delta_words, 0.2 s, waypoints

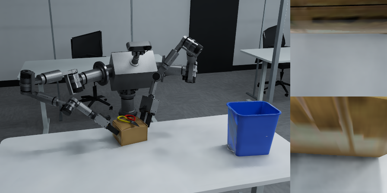R -179 796 1599, 71 69 15, 41 -22 -89, 71. L -5 792 1690, -25 92 -30, -45 17 88, 69. Base. Camera 870, 0 34 94, 100 0 0

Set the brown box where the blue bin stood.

R right 1 up 7 away 2 tipaway 1 open 1 L left 3 up 7 away 1 cw 1 tipleft 1 close 1 B500500500
